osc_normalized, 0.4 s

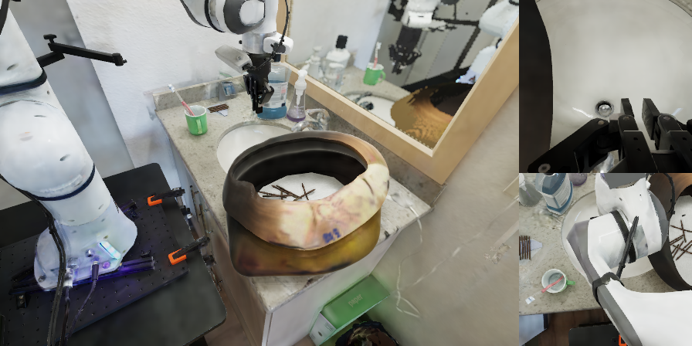R 505 103 164, -1 -3 -100, 0 100 -3, 16. Camera 128 -498 565, 40 60 -69, 85 -52 3

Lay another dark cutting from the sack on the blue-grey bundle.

[-0.006, -0.294, 0.075, 0.000, 0.001, 0.012, 0.64]
